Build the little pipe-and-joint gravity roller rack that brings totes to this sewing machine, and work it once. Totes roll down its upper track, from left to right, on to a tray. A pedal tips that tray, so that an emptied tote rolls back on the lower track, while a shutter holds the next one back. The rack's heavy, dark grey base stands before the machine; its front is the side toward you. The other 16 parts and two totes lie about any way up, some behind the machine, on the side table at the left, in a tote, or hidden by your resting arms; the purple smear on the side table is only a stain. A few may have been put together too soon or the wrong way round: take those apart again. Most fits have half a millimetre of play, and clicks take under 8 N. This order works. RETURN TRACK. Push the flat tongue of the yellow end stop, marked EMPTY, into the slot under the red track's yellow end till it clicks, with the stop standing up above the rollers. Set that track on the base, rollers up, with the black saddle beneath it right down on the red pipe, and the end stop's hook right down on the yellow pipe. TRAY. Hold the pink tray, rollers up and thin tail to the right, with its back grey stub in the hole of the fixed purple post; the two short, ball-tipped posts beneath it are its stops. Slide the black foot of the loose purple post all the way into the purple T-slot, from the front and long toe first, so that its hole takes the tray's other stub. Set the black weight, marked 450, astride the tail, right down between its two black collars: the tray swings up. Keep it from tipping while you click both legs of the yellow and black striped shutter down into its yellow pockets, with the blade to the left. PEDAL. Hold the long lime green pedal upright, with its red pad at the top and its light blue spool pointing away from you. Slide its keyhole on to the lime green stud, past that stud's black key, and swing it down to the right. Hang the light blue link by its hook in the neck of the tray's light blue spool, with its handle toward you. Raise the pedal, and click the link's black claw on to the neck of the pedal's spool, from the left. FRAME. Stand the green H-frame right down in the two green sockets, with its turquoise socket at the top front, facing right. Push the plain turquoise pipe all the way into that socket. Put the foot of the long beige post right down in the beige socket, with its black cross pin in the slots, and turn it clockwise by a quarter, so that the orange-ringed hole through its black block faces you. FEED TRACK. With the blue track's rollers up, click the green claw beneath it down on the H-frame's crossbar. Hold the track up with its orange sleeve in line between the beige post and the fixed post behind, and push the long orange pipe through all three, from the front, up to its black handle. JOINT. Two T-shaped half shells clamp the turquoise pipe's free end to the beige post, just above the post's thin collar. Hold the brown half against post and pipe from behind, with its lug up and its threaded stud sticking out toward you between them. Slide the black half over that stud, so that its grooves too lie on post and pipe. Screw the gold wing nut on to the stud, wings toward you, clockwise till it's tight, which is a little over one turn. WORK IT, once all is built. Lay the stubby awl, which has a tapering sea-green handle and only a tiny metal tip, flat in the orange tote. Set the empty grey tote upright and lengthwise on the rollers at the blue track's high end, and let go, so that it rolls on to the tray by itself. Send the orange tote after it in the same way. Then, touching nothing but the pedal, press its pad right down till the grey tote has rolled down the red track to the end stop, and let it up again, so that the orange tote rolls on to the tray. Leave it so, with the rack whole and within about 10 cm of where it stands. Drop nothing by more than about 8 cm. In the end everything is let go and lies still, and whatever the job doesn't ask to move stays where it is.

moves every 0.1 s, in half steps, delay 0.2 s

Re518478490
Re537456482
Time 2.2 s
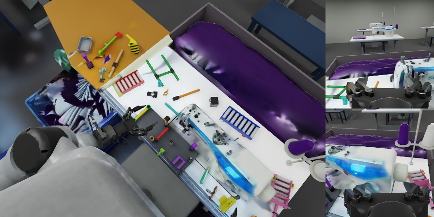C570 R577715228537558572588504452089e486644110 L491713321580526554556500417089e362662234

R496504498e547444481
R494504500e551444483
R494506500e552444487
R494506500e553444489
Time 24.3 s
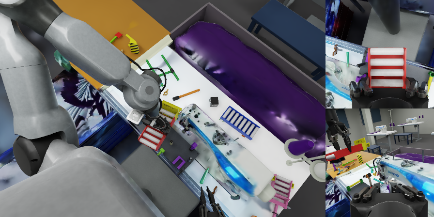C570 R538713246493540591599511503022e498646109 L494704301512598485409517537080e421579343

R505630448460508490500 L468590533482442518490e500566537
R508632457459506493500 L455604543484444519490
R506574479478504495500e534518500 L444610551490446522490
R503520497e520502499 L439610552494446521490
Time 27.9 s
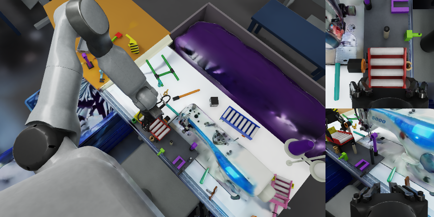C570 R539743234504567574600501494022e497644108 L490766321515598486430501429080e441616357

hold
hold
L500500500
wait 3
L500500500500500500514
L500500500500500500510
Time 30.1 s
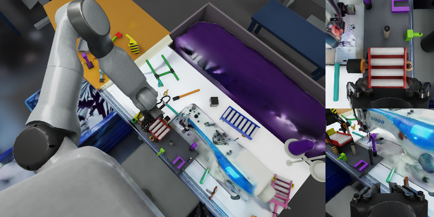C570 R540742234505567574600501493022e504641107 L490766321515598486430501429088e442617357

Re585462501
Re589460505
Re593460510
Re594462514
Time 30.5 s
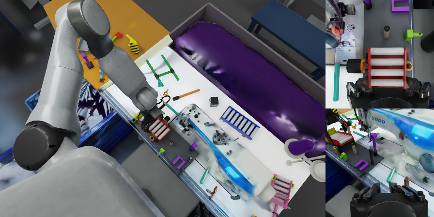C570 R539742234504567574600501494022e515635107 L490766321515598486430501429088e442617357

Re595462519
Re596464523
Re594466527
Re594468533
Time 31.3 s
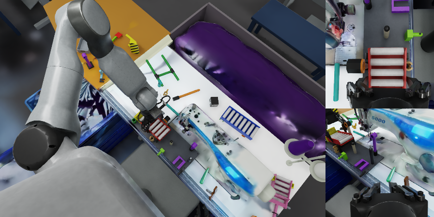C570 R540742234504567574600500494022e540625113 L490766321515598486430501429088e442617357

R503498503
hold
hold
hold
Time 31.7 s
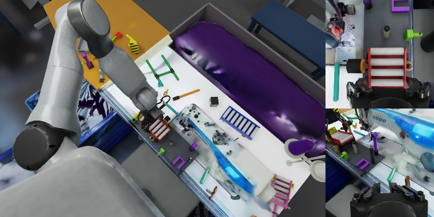C570 R539743234504567574600501494022e545624116 L490766321515598486430501429088e442617357

hold
hold
hold
hold
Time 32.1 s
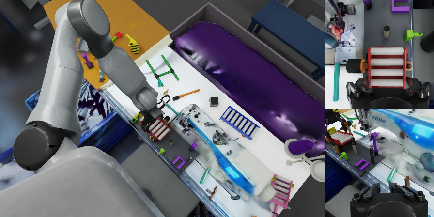C570 R539743234504567574600501494022e546623116 L490766321515598486430501429088e442617357

R538514465504510499540 L498490501
R575528428509522498540 L497480503
R613544429502524499540 L490456506
R623540463500518503537 L484440509499498498500
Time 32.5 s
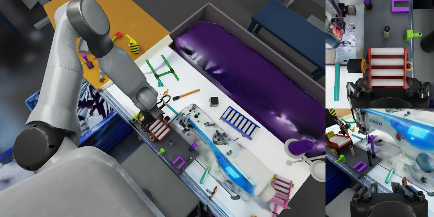C570 R546744229510563577599501487052e546624116 L491764321515598486430501429088e438615357

R639524497504512499525 L453444525494482484500
R639524505503508497513 L418456539489466472500e296478474
R639520502503508497500 L389466540485456473500
R639516499506508498500 L403464541487460472500
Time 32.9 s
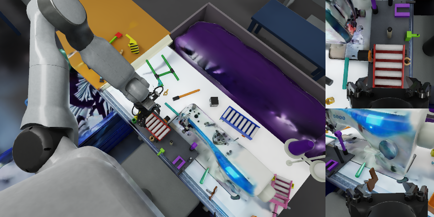C570 R575752224518563576597504474088e549626118 L478753328530594485443505418088e413609352

R585510498 L444478521492474481500
R582512501500502497500 L452482520493476482500
R552508503 L463480521494482484500
R583510505499504496500 L425482535493472482500
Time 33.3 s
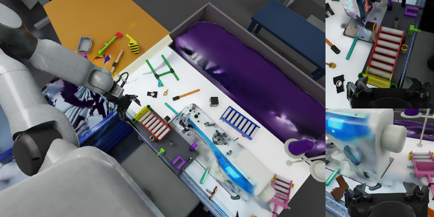C570 R593754224521561577595505470088e557628123 L468747332546587486459507409088e388606343

R605516521502506499500 L411468547489462472500
R629520537499506496500 L381474555488458476500
R614526553496502495500 L385472556488458474500
R596534557 L387472555488458474500
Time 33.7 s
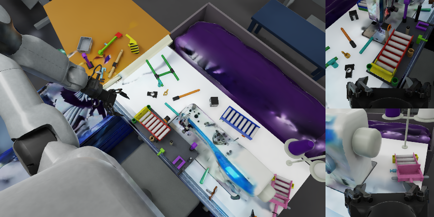C570 R615756227527559576593503464088e570629135 L453741340565576492484504401088e387597339

R570536551497498500500 L427490531494476487500e469510482
R555532543 L472504508500494500500e465508477
R540528534e519530544 L504498502
R540526531499500498500e513532534
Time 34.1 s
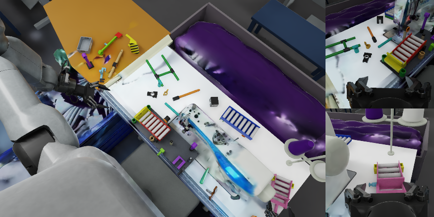C570 R633762237529560575593502463088e584631155 L439738347573568502503500400088e384596337

R523516517 L500502494
R502510506 L502502496e485506492
R499504498 L502500496e487504490
hold
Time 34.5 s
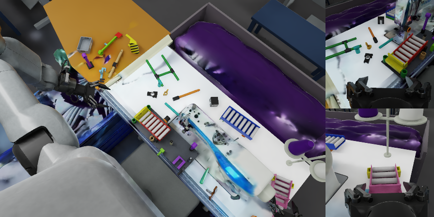C570 R637764241530560575593501462088e586635159 L439738347573568502502500400088e382596336

hold
hold
hold
hold
hold
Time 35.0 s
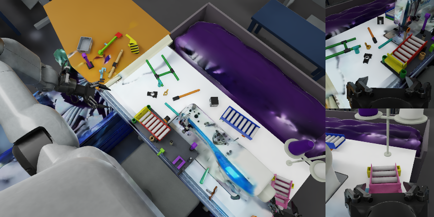C570 R637764240529560575593501462088e586635159 L439737347574567502503500400088e381596335

hold
hold
R503508510
R510518521
R510524531
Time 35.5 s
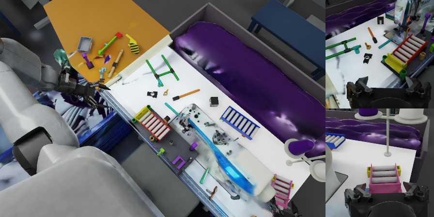C570 R637765241530560574592502462088e586636161 L439738347574568502503500400088e381596335

R509526532
R506524529e502528517
R506520526e499528511
R507516518
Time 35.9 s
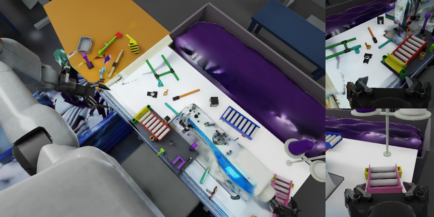C570 R639770247529560575593501462088e588639166 L439738347574568502503500400088e381596335

R505514515
R502510511
R501506507
hold
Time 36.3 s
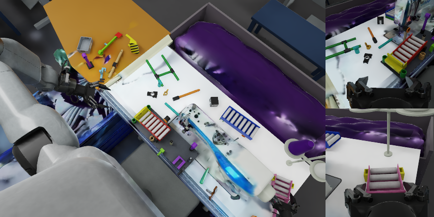C570 R641772250529560575593502462088e588643168 L439738347574568502503500400088e381596335

Re497504490
Re497504490
R503498495
R502500496
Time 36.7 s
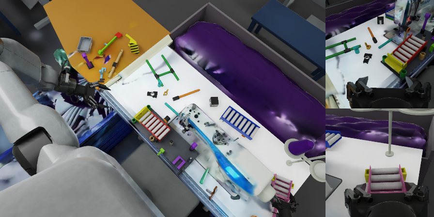C570 R641773250529560575593502462088e588644168 L439738347574568502503500400088e381596335

hold
hold
hold
R500500500499500498460
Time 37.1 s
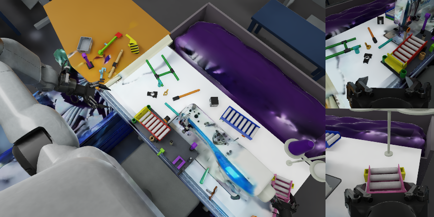C570 R641772250529560575593502462088e588644168 L439738347574568502503500400088e381596335

R500502500499500498460
R498500501500500500460
R498500501500500500460
R498500501500500500460
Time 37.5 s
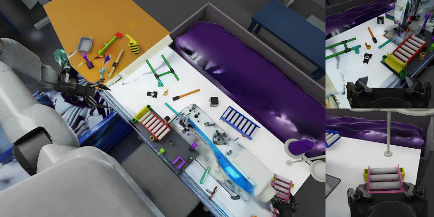C570 R641772250530560574593501462080e588644168 L439738347574568502503500400088e381596335

hold
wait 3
R500492500 L475454514510516515460
R500482500 L448408526520530530460
R504458499 L446394536532540528462
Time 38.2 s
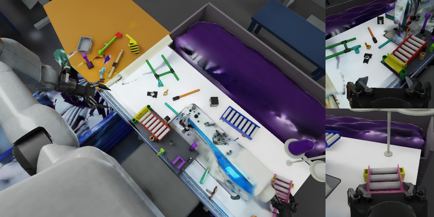C570 R640772250529560574593501462080e587643166 L437735346571571499498501400078e383590332

R507438499 L456408519537546521481e505404420
R511452501 L456430516541544515492e469436408
R511476501 L460442521546540508500
R504494499 L460462518551536507500
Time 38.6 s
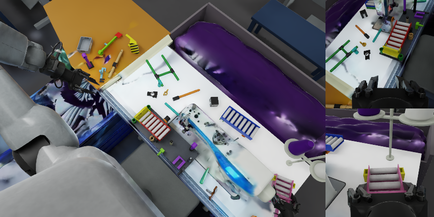C570 R640764250529560574593501462080e587638163 L424715353556583501460528413040e386570318

R503496497 L459472519552532505500
R504496499e497504490 L462486514554528504500
R506496500e495506491 L460494518556524504500e448512436
R504498499 L464500513558520506500
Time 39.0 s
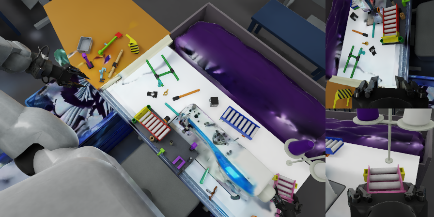C570 R640764250529560574593501463080e586638161 L415711358554582518440552439040e379567306

L461504515559516507500
L464510513557514509500
L463514516559512510500
L465520517559508513500
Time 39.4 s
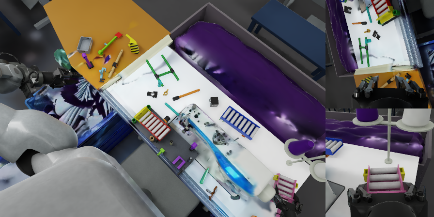C570 R641764250530560574593501462080e586638161 L407711363553571545430567477040e369573299

L463526521557506517500
L465534530555506521500e465590546
L462540538555506524500
L463560552553508531500
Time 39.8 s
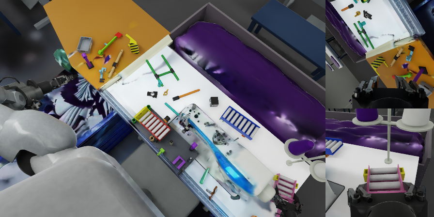C570 R641764250530560574593501462080e586638161 L400716369549550572420557515040e357592296

L457572576556506534500e409708344
L464592594551506535500e446724391
L465614601546508535500e484724445
L470618600534510531500e513696494
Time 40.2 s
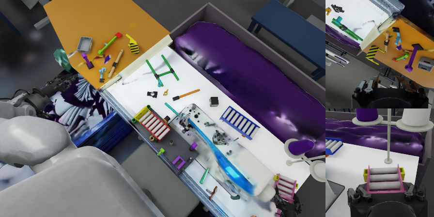C570 R641764250530560574593501462080e586638160 L395727379546537581412533535040e348619286

L466612592525508526500
L468608585521508521500
L472608584521512519500e577674513
L472566550512504511500e555612500
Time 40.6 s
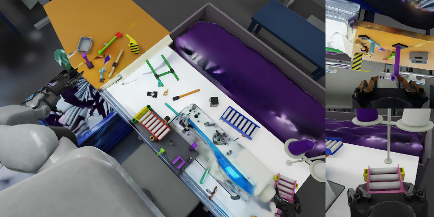C570 R641764250530560574593501462080e586638160 L393752400550526583414504551040e353657284

L469528519501492504500
L489506502
L497502500
hold
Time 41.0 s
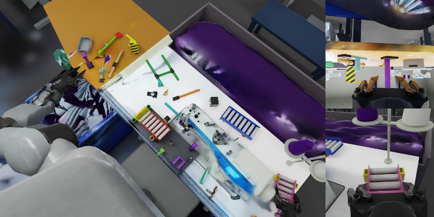C570 R641764250530560574593501462080e586638160 L390757404548525584413500550040e359670285

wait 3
L503504513
L512508526502498499500
L519510534e527542498
L517510535e530546495
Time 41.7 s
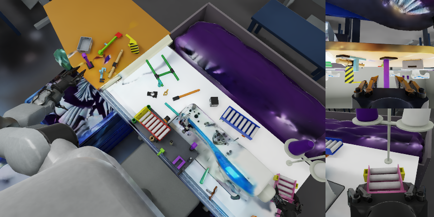C570 R641764250530560574593501462080e586638160 L391758407548525584413500549040e360673285

L508504538
L511504535
L511506525
L510506518e523528496
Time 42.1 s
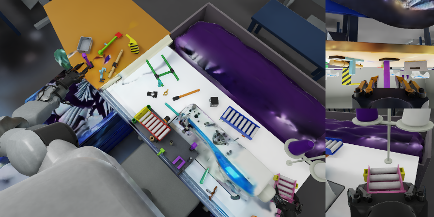C570 R641764250530560574593501462080e586638160 L395760413547524585413500549040e365679286

L505504512e521530487
L496498511
L495498507
hold
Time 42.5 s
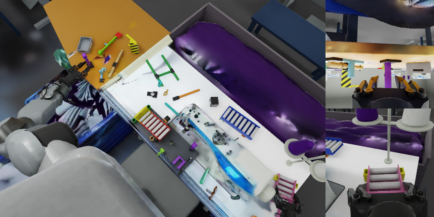C570 R641764250530560574593501462080e586638160 L396761416548525584413500549040e368683286

hold
hold
L500500503500500500460
L501500502500500500460
L500500500500500500473
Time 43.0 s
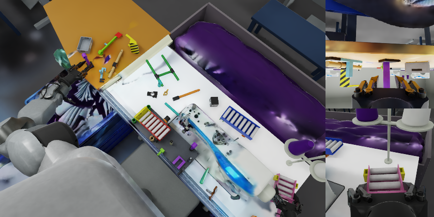C570 R641764250530560574593501462080e586638160 L396761416548525584413500549027e369683286

L500500500500500500486
L500500500500500500486
L500500500500500500486
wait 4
R505454475504492499490 L500492500
R510406450506482498490 L500482500
R516376439503484495490 L501458502
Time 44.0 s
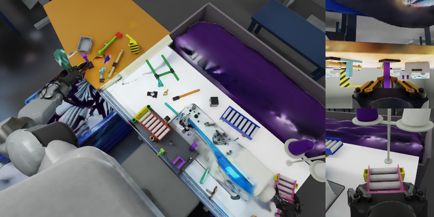C570 R639761249526559576594502466080e584636156 L396761416548525584413500549015e368683286

R507368449502488493490 L503438503e476478468
R482362473503488492490 L505454503e491496471
R473358484502488490490 L503480503
R455362494501486492490
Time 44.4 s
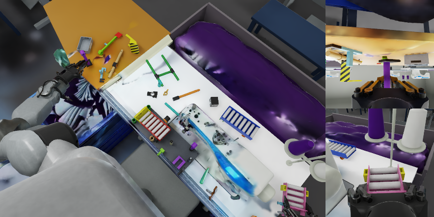C570 R637739238518560578598498479080e572629138 L396752416547525584413500549015e365680283

R443366498501484492490
R419386504501480492490
R404404508501478492490 Le511516485
R387432515500476494490 Le514520483
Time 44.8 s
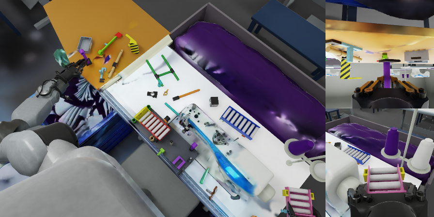C570 R621714237509562578600492495080e553631120 L396753416548525584413500549015e366681281

R379450522499474496490 L497496503
R372468528496474498490
R372474538496474498490
R372480547494472500490
